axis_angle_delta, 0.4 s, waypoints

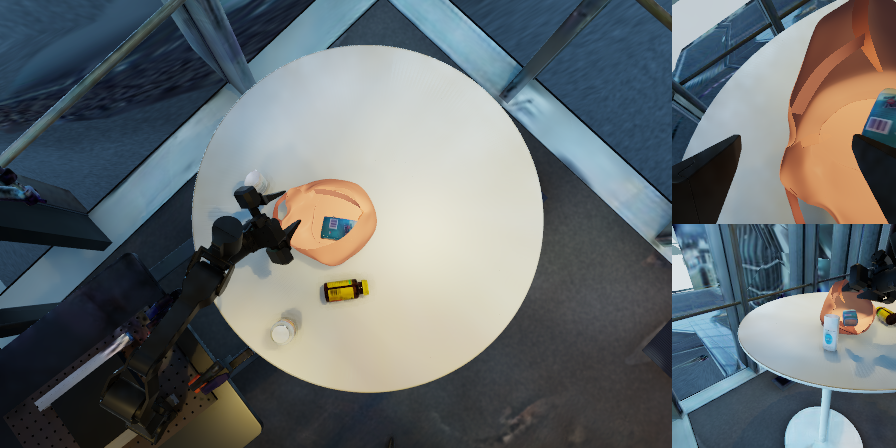R 580 119 160, 90 -4 -43, -26 -86 -44, 72. Camera 554 -73 1185, 7 9 -99, 72 -70 -1

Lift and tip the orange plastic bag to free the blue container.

position: 7.6 0.0 -5.5; rotation: -0.20 -0.87 -0.45 8.2; gripper: 4.2
